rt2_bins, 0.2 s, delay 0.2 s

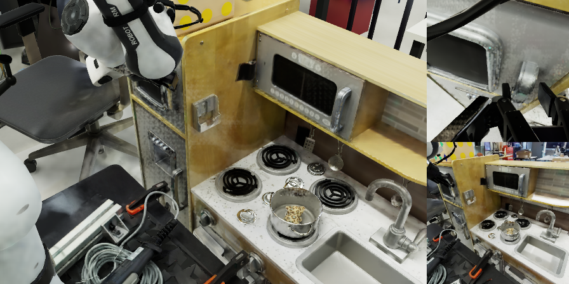R 467 287 398, 64 23 -74, 36 -93 2, 35. Camera -3 -491 958, 48 61 -63, 79 -62 0

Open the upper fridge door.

0 128 128 128 128 128 128 147
